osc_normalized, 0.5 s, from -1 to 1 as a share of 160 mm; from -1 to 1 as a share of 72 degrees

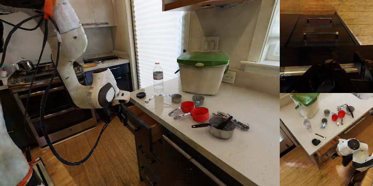R 472 75 -82, 25 4 -97, 23 97 10, 34. Camera 85 -458 386, 65 64 -41, 67 -73 -8

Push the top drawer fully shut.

[0.338, -0.118, -0.005, 0.022, -0.071, 0.004, 0.23]
